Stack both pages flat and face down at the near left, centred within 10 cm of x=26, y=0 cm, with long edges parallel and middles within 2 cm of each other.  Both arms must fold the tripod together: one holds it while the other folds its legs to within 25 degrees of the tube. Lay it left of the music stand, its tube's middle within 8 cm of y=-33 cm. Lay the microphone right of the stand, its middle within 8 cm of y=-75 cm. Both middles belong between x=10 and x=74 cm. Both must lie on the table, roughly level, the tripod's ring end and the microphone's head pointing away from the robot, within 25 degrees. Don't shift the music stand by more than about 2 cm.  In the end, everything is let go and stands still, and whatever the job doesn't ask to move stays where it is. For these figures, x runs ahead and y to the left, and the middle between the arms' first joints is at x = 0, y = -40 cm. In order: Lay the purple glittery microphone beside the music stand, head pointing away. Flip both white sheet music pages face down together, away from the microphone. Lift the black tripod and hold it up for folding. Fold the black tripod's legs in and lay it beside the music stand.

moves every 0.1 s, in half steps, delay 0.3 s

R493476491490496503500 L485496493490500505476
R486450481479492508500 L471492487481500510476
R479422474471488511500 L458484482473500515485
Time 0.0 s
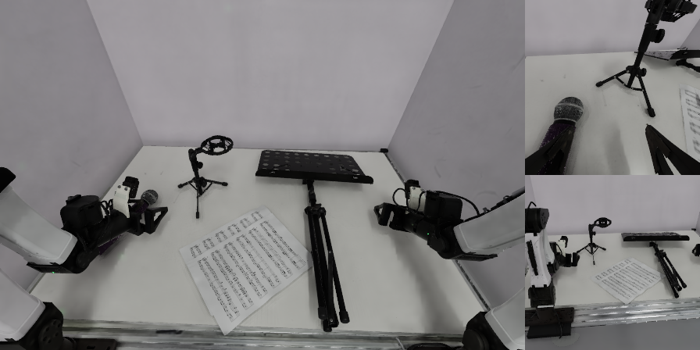C541 R605639371495557582401484505094 L421631364538536585592491463094

R474400476467484515500 L454476482472502517500
R477434468463486514500 L466492481469506515500
R471462451451484515500 L467510471459506516500
R464472441443482516500 L464514463455508516500
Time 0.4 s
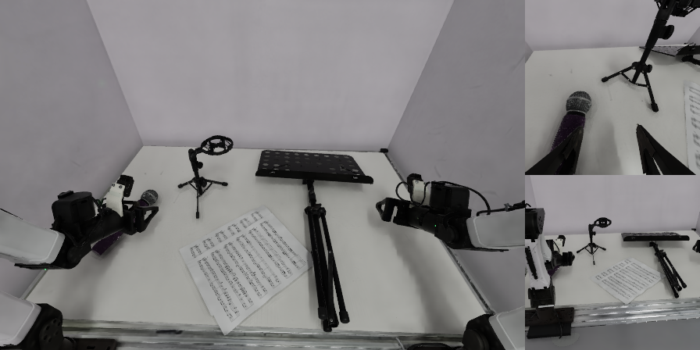C541 R603630370491561579402482503094 L416629363534543584594493466071

R469470449453484515500 L471504469463506514500
R457450454457484514500 L465490469465506513500
R447448449455482516500 L464492465463508514500
R449458457463484514500 L467490471469506513500
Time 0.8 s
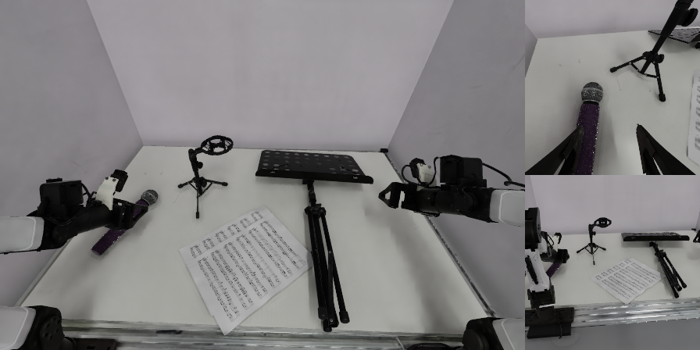C541 R599620367483573566403475501094 L410628360529558576595495468071

R438458460461482516500 L463486470469506515500
R427470455453482517500 L462488466465506515500
R434476462457484516500 L463486472471504515500
R426468465459486516500 L459484472469504515500
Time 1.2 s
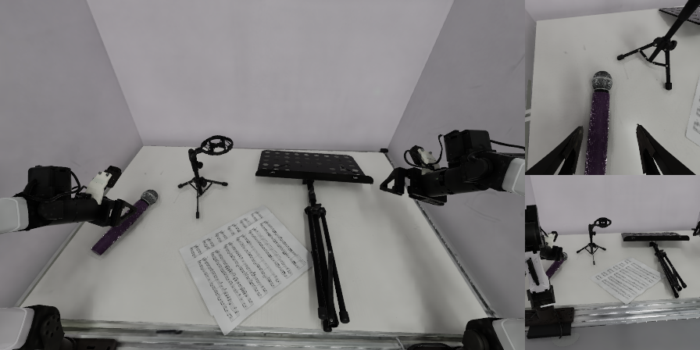C541 R595611364475580554404470500094 L404627357526571566595495468071

R422470462457486516500 L458494466463504516500
R426472465461488516500 L461496468467502515500
R420470468462488518500 L472494477477502510500
R424472463459490516500 L488498479486502505500
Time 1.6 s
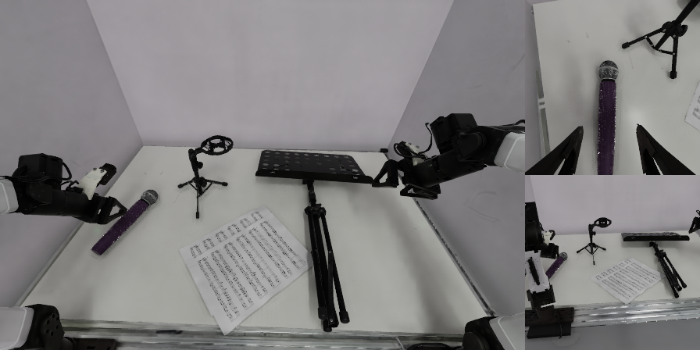C541 R586606362467587538406465498094 L398624354521580555594497467071

R424470467461490516500 L495498486492502503500
R443476471469492513500 L494492497
R455482468473494511500 L494490501
R461482472475496511500 L494490503
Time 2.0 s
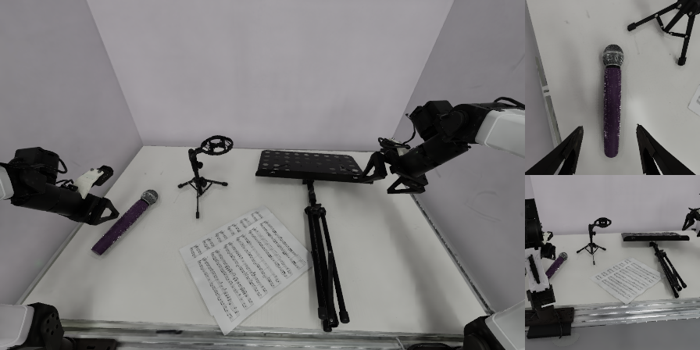C541 R576603360461589524408460498094 L395624351518587546594498467071

R458478478477494510500 L494488505
R458480480479494510500 L494488505
R464482479481496510500 L494488505
R470484477483496508500 L494488505
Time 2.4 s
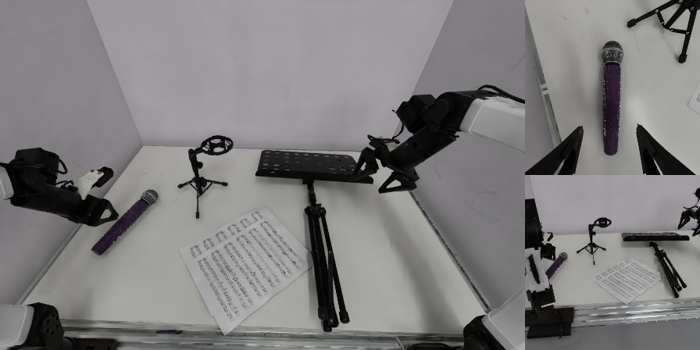C541 R568600359457589511410456499094 L395625350518588545594498467071

R470482479485496508500 L494488505
R470482483485496508500 L494490505
R470484483485496510500 L496492504
R476486484487498507500
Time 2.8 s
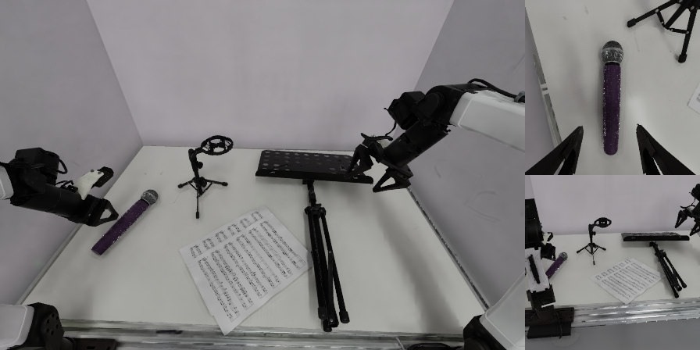C541 R565599358455589505411455500094 L395625350518588545594498467071

R482488484489498507500
R486488485492498505500
R487488487494498505500
R487490487494498505500
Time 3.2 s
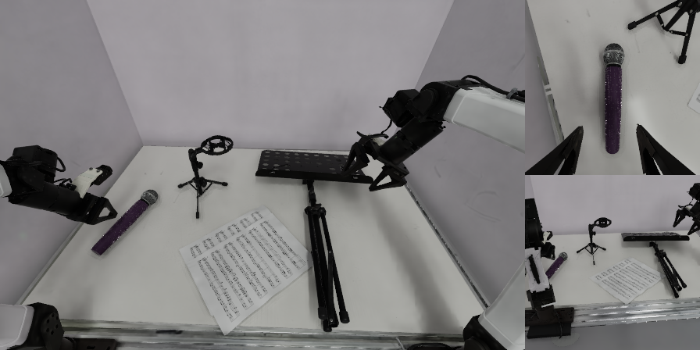C541 R562598358453588502412453501094 L394624351517587545594498467071

R487490489494498505500
R487490489494498505500
R489490489494498505500
R489490489494498505500
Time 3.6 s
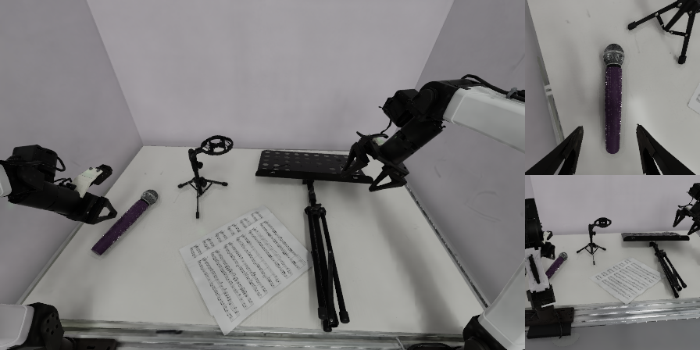C541 R562598358453588501412453501094 L394623351517587545594498467071

R489490489494498505500
R489490489494498505500
R489490489494498505500
R489492491494498505500
R491496493
R495498494
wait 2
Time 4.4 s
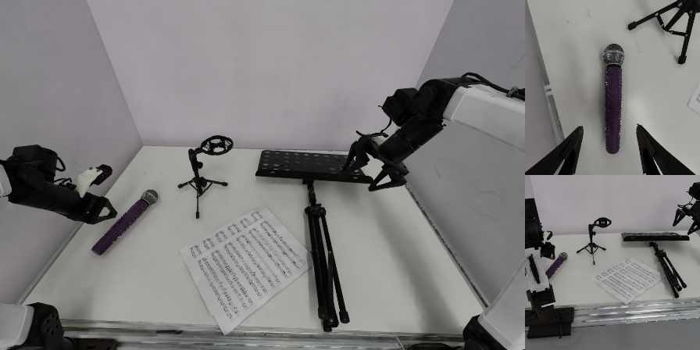C541 R561596357452588500412452501094 L394623351517587545594498467071

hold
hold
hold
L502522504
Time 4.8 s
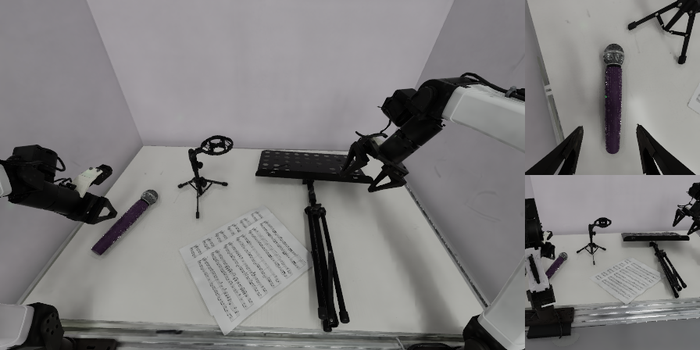C541 R561596356451587498413451501094 L394623351517587545594498467071

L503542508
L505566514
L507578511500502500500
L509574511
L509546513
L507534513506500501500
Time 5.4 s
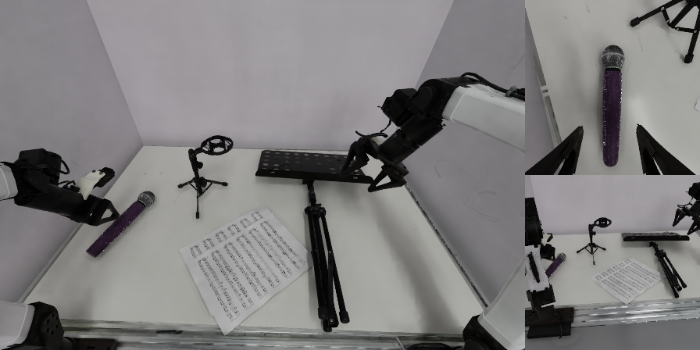C541 R560596356451587498413451502094 L394628352518588544594498467071

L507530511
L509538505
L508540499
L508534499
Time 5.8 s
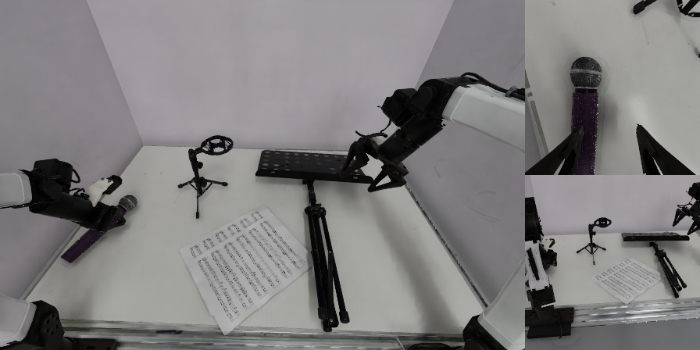C541 R560596356451587498413451502094 L394635354518588544594499465071

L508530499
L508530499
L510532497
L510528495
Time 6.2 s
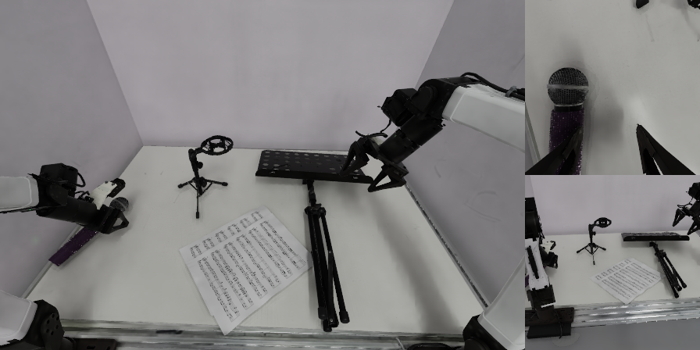C541 R560596356451587498413451502094 L395639355517588545594499465071

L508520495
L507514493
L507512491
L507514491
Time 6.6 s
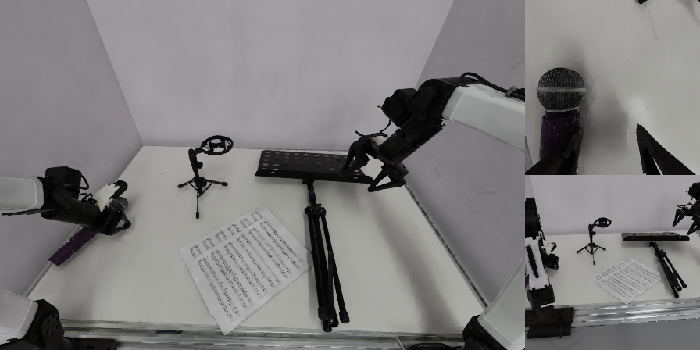C541 R560596356451587498413451502094 L395642356517588545594499465071

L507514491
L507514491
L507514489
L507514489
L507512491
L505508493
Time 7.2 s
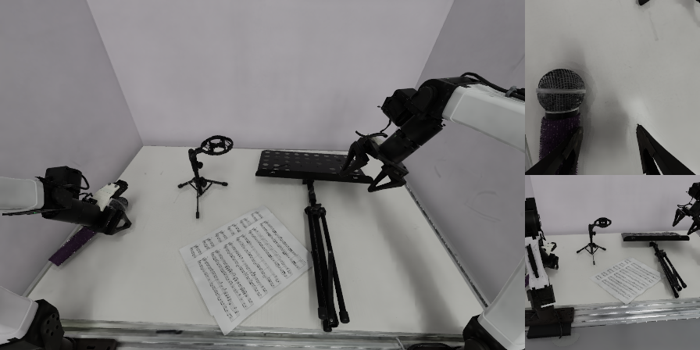C541 R560596356451587498413451502094 L395642356517587545594500465071

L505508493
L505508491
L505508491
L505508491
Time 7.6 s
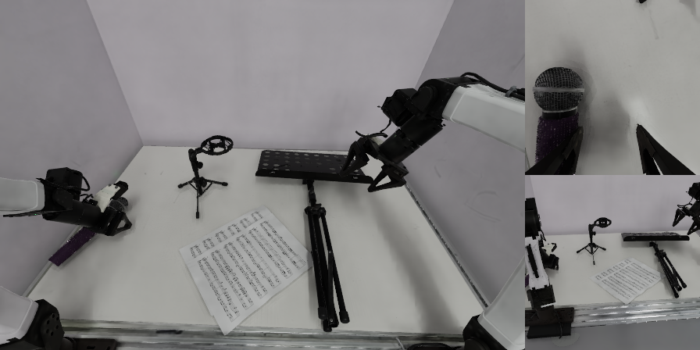C541 R560596356451587498413451502094 L395642356517587545594499465071

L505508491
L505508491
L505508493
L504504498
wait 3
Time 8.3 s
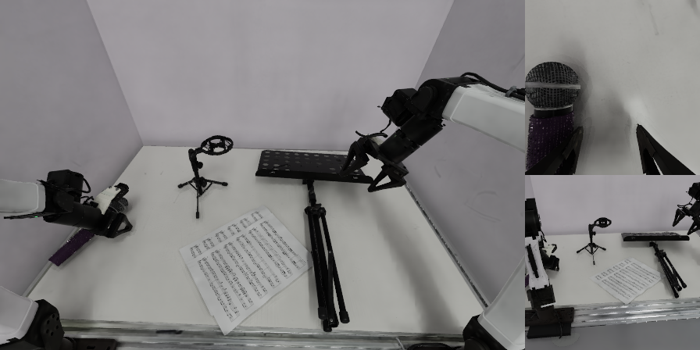C541 R560596356451587498413451502094 L396643354518588545594498466071

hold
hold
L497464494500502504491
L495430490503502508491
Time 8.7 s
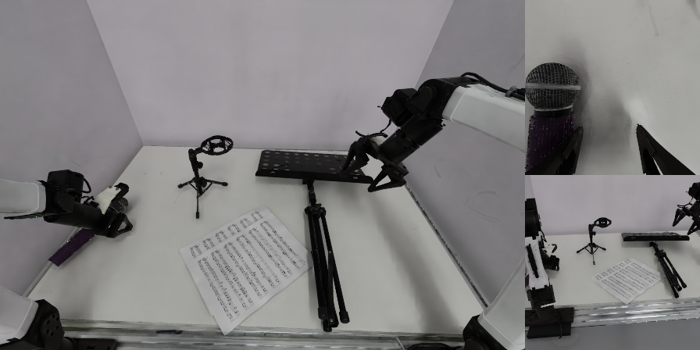C541 R560596356451587498413451502094 L396643355517588545594499466071

L478396476506502516494
L459372470510504523500
L436402458511506527500
L420448442505506528500
L417488434501506528500
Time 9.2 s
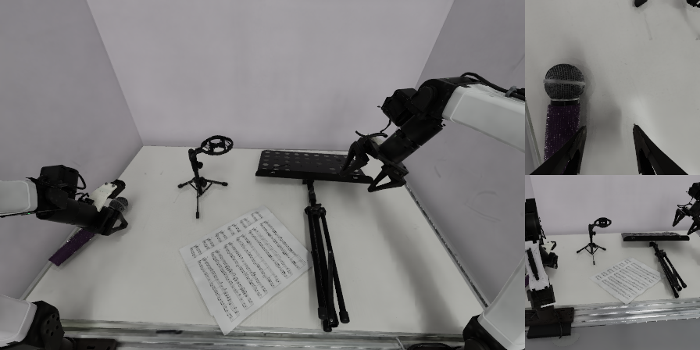C541 R560596356451587498413451502094 L395636353514587547594503466062

L428526445498508524500
L442548460498512522500
L460540482500512516500
L470538505503510512500
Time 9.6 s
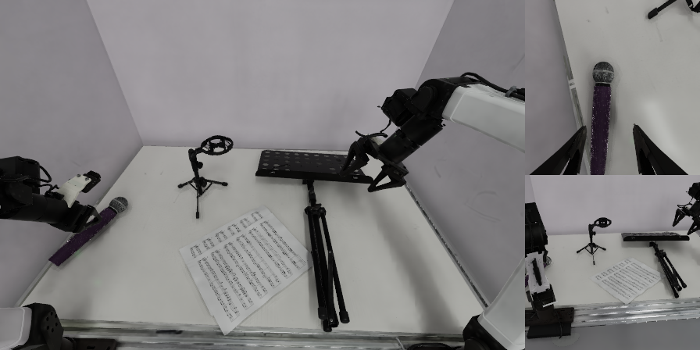C541 R560596356451587498413451502094 L383626347503585553593517468062

L480532518507508509500
L482534520507506505500
L485522516507504505500
L484514518507504505500
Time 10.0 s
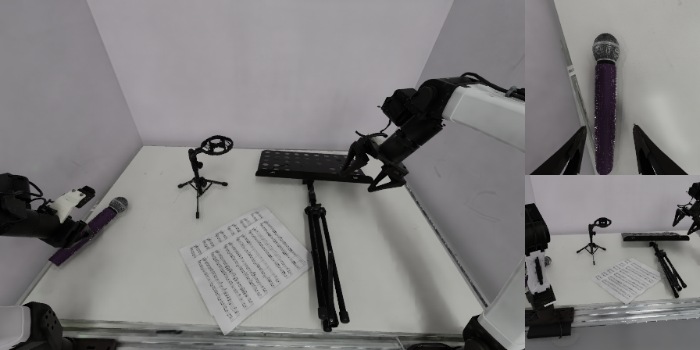C541 R560596356451587498413451502094 L378633342499586550591521465062

L488512517506504503500
L489516513504502504500
L491518509
L491516509
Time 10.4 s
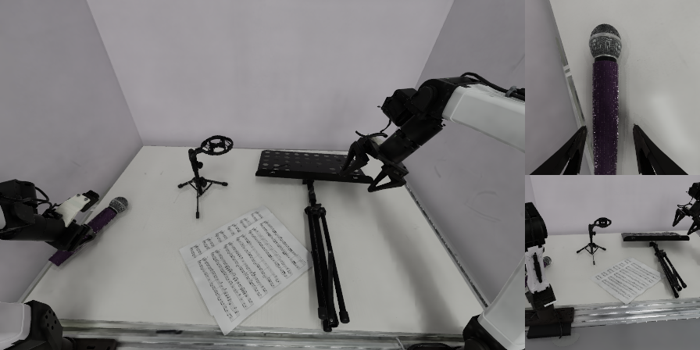C541 R560596356451587498413451502094 L377638344499586551591523464062

L491514511
L491514511
L493510507
L492504505
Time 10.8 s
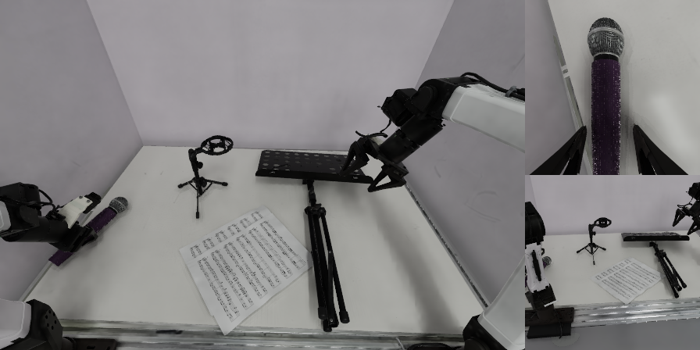C541 R560596356451587498413451502094 L376641345499586552590523464062

L494500503
L496500502
hold
hold
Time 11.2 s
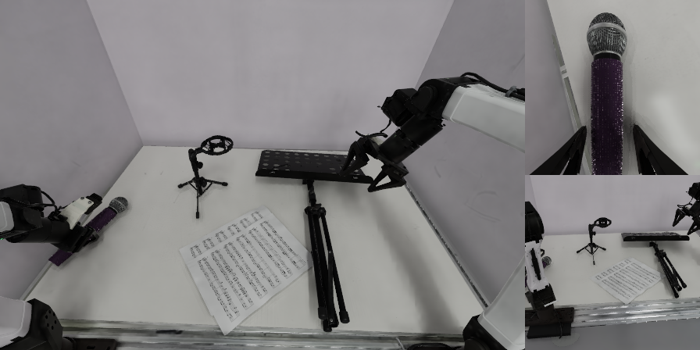C541 R560596356451587498413451502094 L375643346498585552590524464062

hold
hold
hold
hold
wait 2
